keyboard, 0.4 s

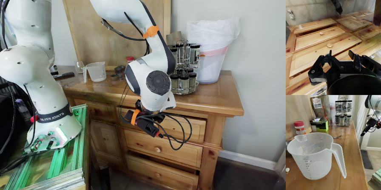R -13 410 565, -12 76 64, -79 -46 40, 70. Camera 350, -5 46 89, 100 10 0

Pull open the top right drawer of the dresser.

> d7 f32 w4 i2 x1
